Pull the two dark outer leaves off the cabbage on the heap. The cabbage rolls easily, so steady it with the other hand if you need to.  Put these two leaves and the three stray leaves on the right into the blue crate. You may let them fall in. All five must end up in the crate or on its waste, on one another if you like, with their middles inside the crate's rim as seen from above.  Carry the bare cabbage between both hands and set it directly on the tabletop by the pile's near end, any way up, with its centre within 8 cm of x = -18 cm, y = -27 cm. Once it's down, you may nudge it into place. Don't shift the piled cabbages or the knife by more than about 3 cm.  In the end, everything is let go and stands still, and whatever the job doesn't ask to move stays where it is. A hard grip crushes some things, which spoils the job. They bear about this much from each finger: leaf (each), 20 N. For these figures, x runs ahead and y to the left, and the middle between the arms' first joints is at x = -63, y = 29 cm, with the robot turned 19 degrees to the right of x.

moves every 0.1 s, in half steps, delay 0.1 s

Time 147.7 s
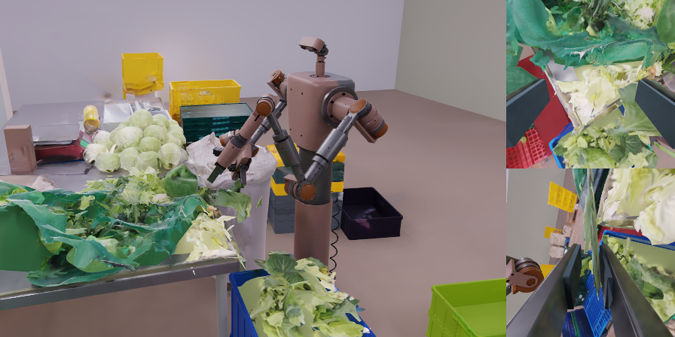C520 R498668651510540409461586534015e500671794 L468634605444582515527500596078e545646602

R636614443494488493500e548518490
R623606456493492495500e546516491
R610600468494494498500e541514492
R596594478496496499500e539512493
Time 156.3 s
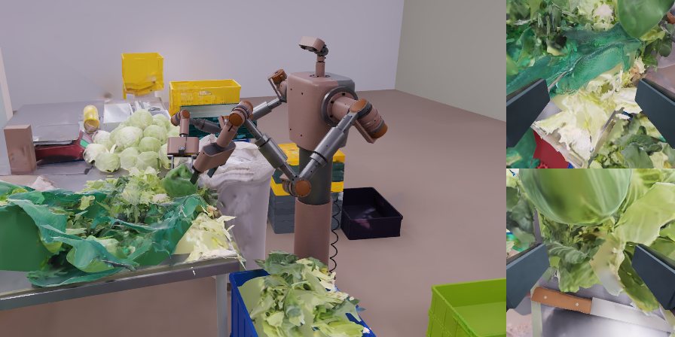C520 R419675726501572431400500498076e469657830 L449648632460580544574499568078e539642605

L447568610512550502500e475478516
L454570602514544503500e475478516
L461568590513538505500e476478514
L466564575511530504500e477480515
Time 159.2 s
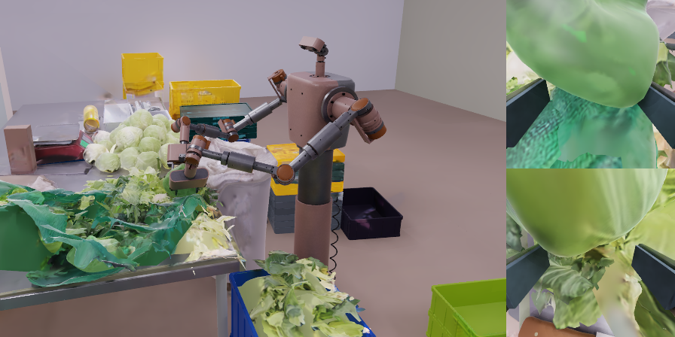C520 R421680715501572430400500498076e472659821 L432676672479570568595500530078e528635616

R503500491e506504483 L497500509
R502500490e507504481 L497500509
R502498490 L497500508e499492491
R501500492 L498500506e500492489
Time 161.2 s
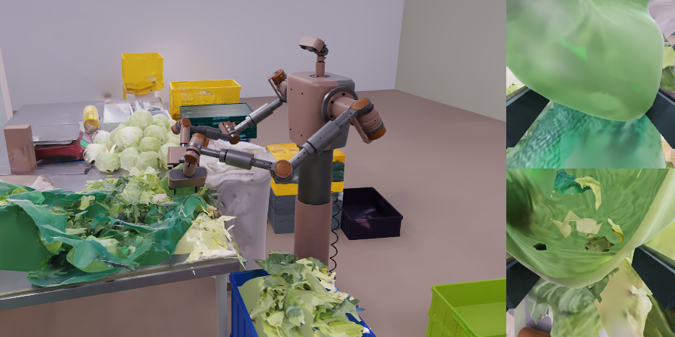C520 R421683712501574432400499497076e474659816 L430677674479572566596501529078e527632615

R503492492 L499496508
R503494492 L499498508
R503494492 L497496508
R503492492 L497496508
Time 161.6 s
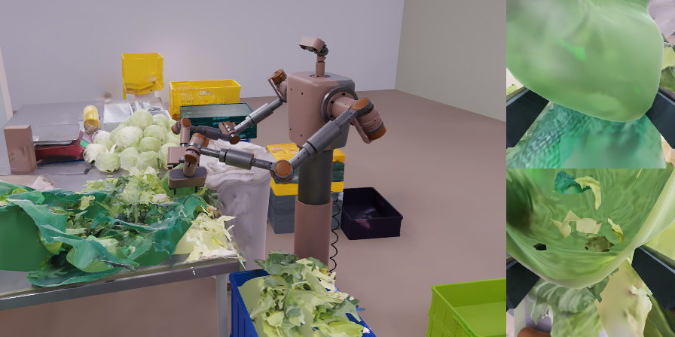C520 R421683712501574432400499497076e474659816 L430677674479572566596501529078e527632615

R503492492 L499496508
R501492492 L499496508
R503494492498500499491 L499496508503498499490
R503494492498500499491 L497496508503498499490
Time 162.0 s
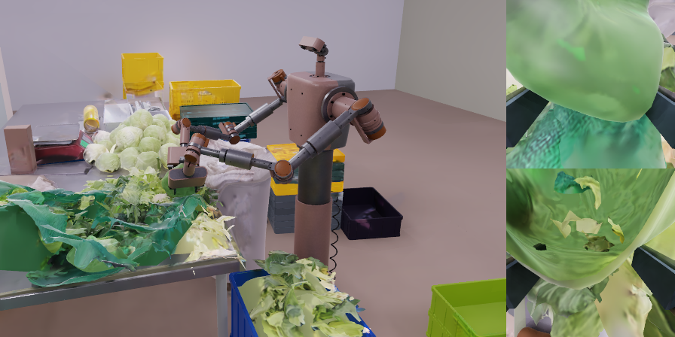C520 R421683712501574433400499498074e474659816 L430677674479572566595500530074e527632615

R503492492498502499493 L497498508502500501494
R503492492496500499495 L499498508
R503492492 L500496506
R503492492 L498496506
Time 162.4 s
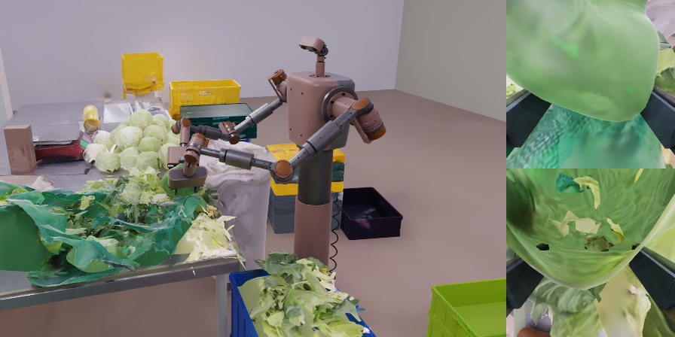C520 R421683712501574432400499498071e474659816 L430677675479572566595500530070e527632615

R503492492498502499506 L497496508
R503494492 L497496508
R503492492 L498496506
R503492492 L500496506
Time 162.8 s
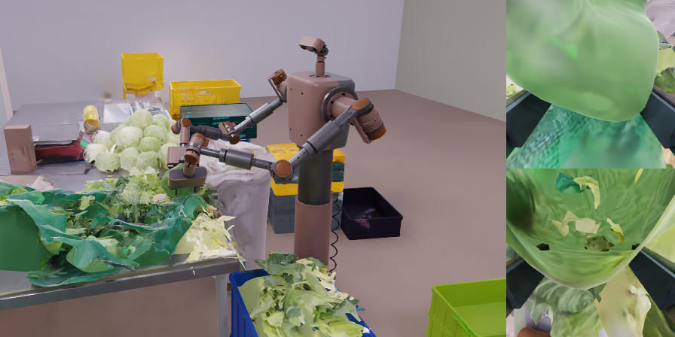C520 R421683712501574433400499498071e474659816 L430677675479572566595501530070e527632615

R503492492 L499496508
R503492492 L497496508
R503492492 L497496508
R503492492 L500496506
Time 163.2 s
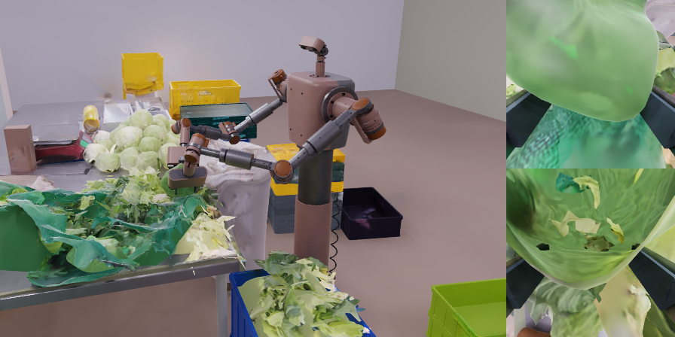C520 R421683712501574433400499498071e474659816 L430677675479572566595501530070e527632615

R504490489 L498492510
R505486487 L497490514
R504482489 L498488512
R503480492 L497486514
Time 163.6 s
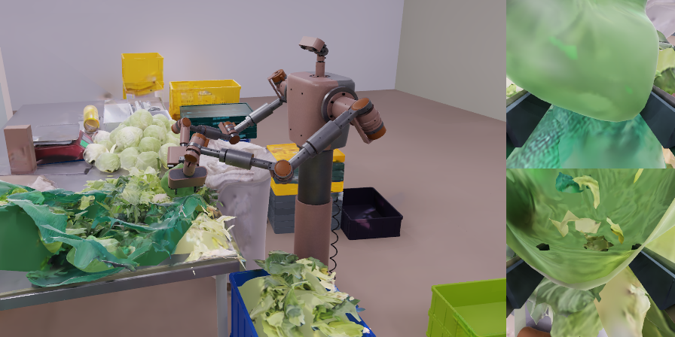C520 R421683712500575433400499498071e473659816 L430677675479572566595501530070e527631615

R503468497 L498472516
R503456497 L498460518
R503456497 L498462518
R504464495 L498470516
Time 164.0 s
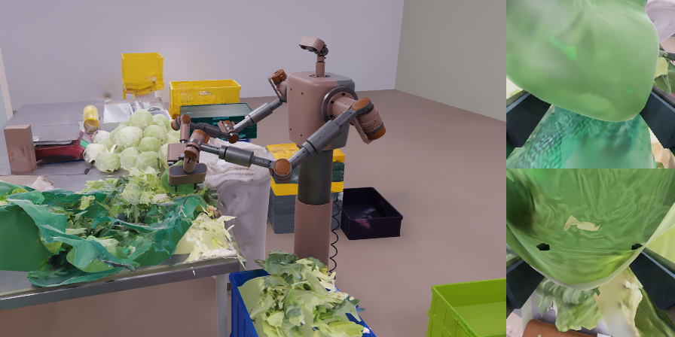C520 R421678713500575434400499498070e472658816 L430672676479572566595501530070e526630615

R505476493e502500488 L499482515
R503484491e505502487 L500490513
R505486487 L500492511
R504488489 L500494511
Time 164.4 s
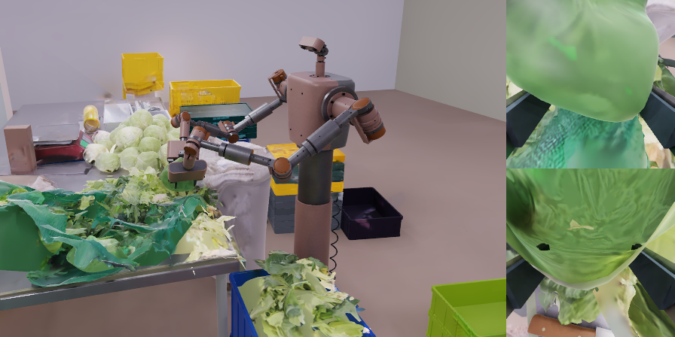C520 R421676714500575434400499498070e472658815 L430671676479572566595500530070e526630615

R504488489 L498494510
R504488489 L498494510
R504488489 L500492513
R503488491 L500492513
R503488491 L498494510
R506488500496498499500 L502492522506498502500
R507486511 L504490536506498502500
R506486513496498499500 L502490535506498502500
R508488514496496499500 L503490533506498502500
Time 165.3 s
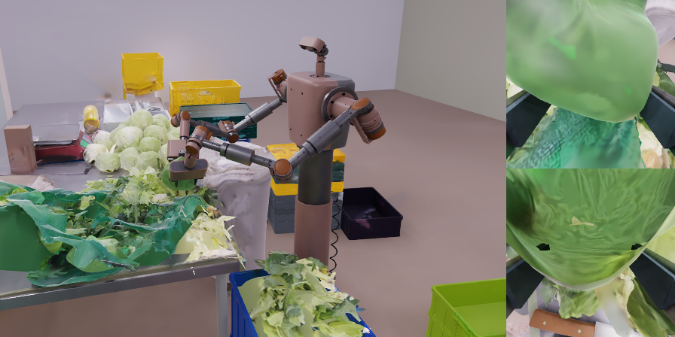C520 R421676717501575434400499497070e472658817 L430670680477571566595501532070e527632615

R507486515494496498500 L505490538508498503500
R508486518496496499500 L504490540508498503500
R508486518 L504490540508496503500
R508484518496496500500 L505490538506496502500e504506495
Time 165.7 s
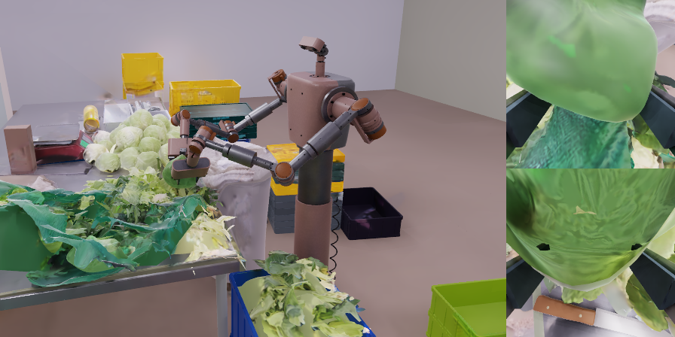C520 R421675723503575434400499495070e472659820 L432669686475569568594501534070e528634616

R508486518494496500500 L505488538506498502500e504502495
R509486516494496498500e507506505 L505490538506498502500
R509484516e505506504 L504490540508496503500
R509484516496496499500 L504490540508496503500
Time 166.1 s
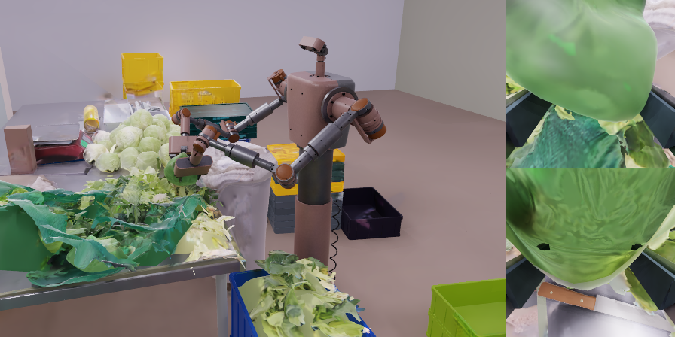C520 R422674728504574433400499493070e473659823 L432669691473567569593501536070e529636616

R509486516 L503490537506498502500
R509486516496496499500 L503490537506498502500
R508486518496494499500 L503490539508496503500
R508486518496494499500 L504490540508496503500e503504497
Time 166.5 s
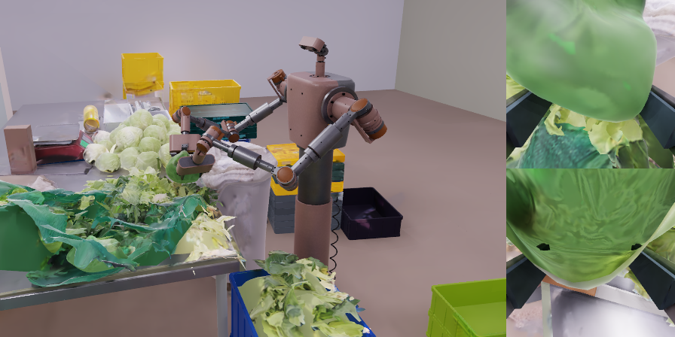C520 R422674734506575434400500491070e473660827 L434668698470565570592500539070e530639617

R508486518 L504490540508498503500e501500496
R509486516496496499500 L504492536506498502500
R507486515494496500500 L503492537505498504500
R505490517494496500500 L501494539507498505500
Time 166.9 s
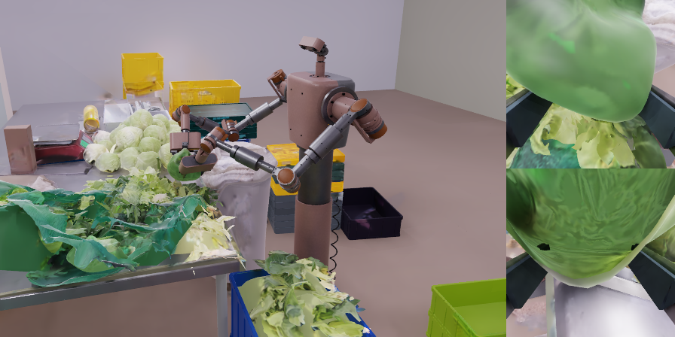C520 R422673739507574434401499489070e472660830 L434668703469563571592500540070e531640617

R505492517496496499500 L500494540508496503500
R505492517496494499500 L500494540506496502500
R505490517496494499500 L499494538506496502500
R503490516496496499500 L499494538508498503500
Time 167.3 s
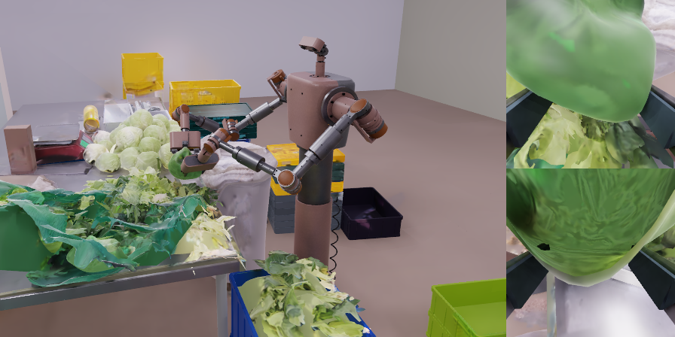C520 R421673744508575434401499487070e473660833 L435669709466561572591500543070e531643619

R503492516496496499500 L499494538508498503500
R505492517496494499500 L498496540507496505500
R505492517496494499500 L500496540507496505500
R505492517494496498500 L499494538508498503500e500506513
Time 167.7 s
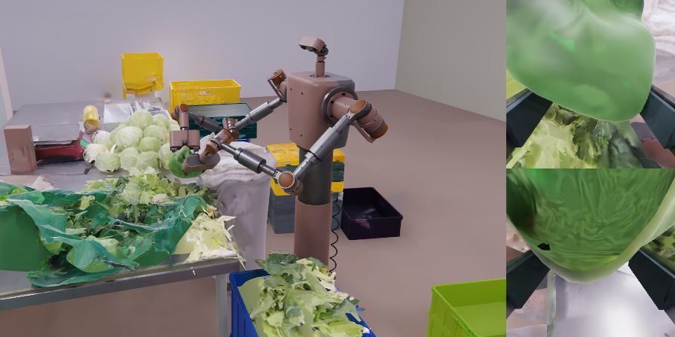C520 R420674750510575435401499484070e472659837 L435670715463558573589500545070e532645622

R503492516494496498500 L497494537506498502500e497504514
R503494516496494499500 L498494540505496504500
R505494517497494497500 L498492540507496505500
R505492517497496497500 L498494540507498505500
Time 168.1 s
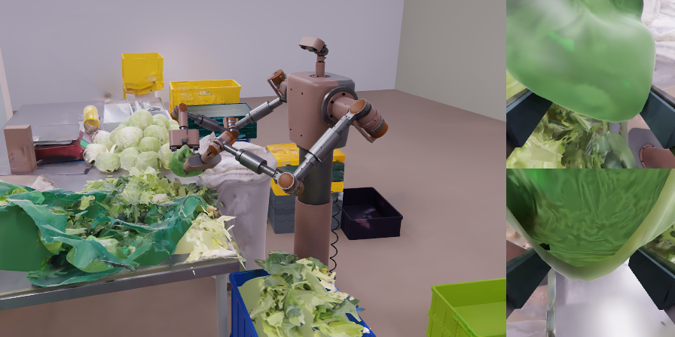C520 R419674755512575434402499482070e472659840 L434671720461556573588500547070e532647625

R505492517496496499500 L498492540507498505500
R505492517496494499500 L498492540507496505500
R506494517497494497500 L497492537508496503500
R505494517497496497500 L498492540507498505500
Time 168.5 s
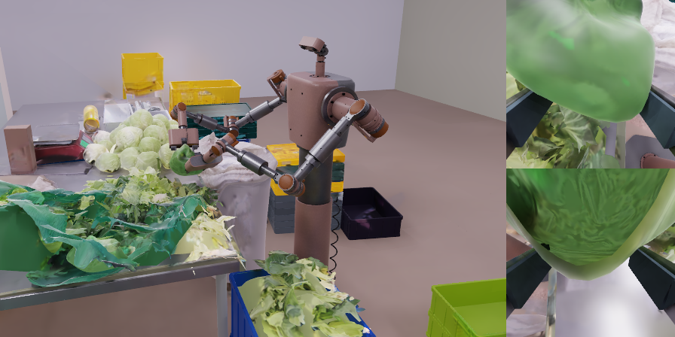C520 R418675761513575435402499479070e472658843 L434672726459554573587500549070e533650629

R505492517494496498500 L498492540507498505500
R505492517494496498500 L498492540507498505500
R505494517497494497500 L497492537505496504500
R505494515497494497500 L497494537505496504500
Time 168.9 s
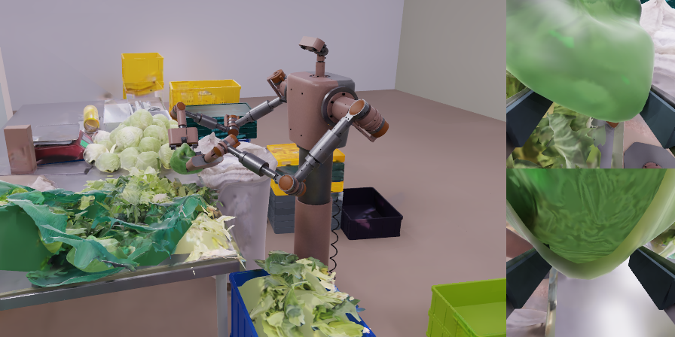C520 R417675766514574435403499477070e472657846 L433673732456551574586500551070e533652633

R505494515497496497500 L498494540507498505500
R505494517496496499500 L498494540507498505500
R505494515494496498500 L497492537508498503500
R502498511495496496500 L496496535507498505500
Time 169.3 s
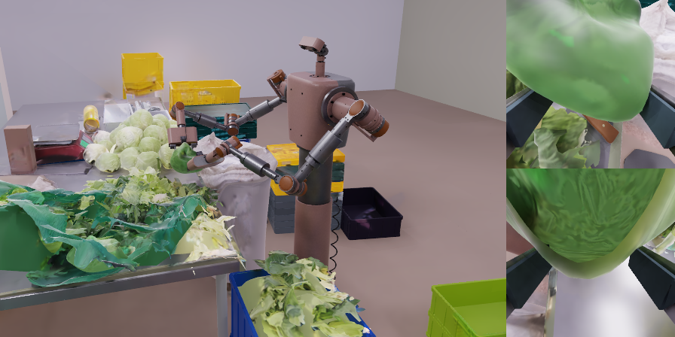C520 R416676772515575435403498476070e472656848 L433674738454549574585500553070e534654637

R500504511497494497500 L492502533507498505500
R498506510497496497500 L490506533507498505500
R498506510497496497500 L488504532505498504500
R500502504497496497500 L492500527505498504500
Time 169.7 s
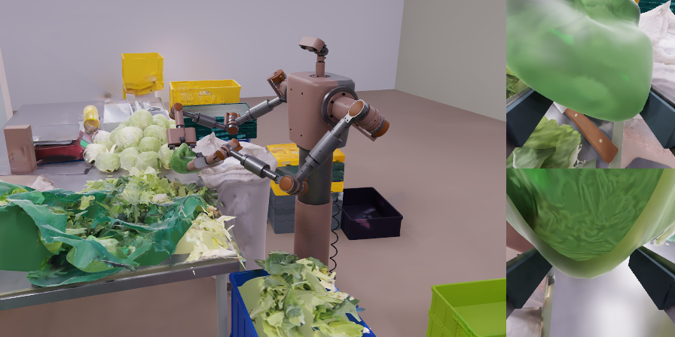C520 R413679776516575436404499474070e471656850 L431677743452546574584499555070e535656641

R501504503495496496500 L491502524505498504500
R499508504494496498500 L487506525505498504500
R496510505 L487508525505500504500
R497510503 L487508523505500504500
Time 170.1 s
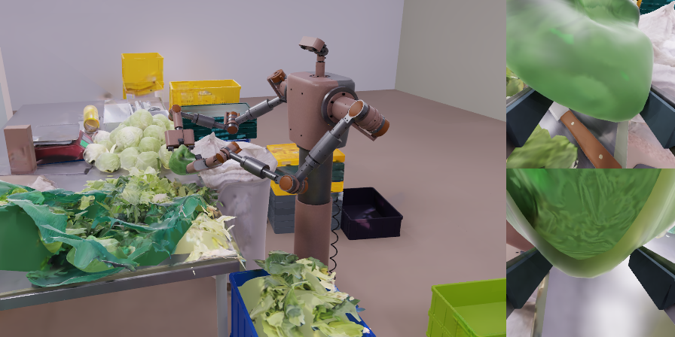C520 R411682779517574435404498473070e471655851 L429680746450545574583500556070e535656645

R500508500 L488506521506498502500
R503502497 L491500518
R504502495 L492498516
R504504495 L492500516505500504500
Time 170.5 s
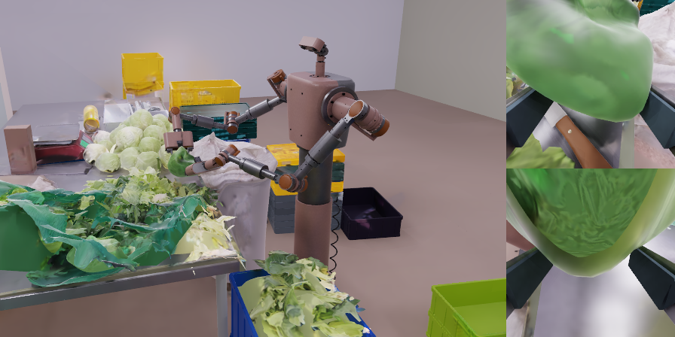C520 R409685781517574435404498473070e471655851 L427683748450543575583500556070e535656648

R503506497497496497500 L492502516505500504500
R504504495497496497500e497500486 L493502514
R505502493 L493498514
R505502493 L493498512
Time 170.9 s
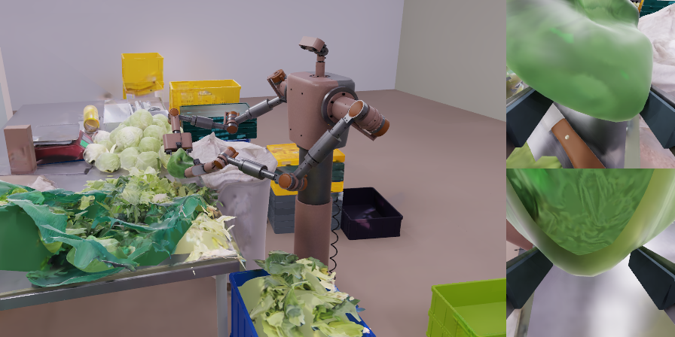C520 R408687783518574436404498472070e471654851 L426686750449542575583499556070e534656650

R507502494 L493498512503498503500
R507500492 L496496511
R508498490 L497494509
R508498490 L497494509
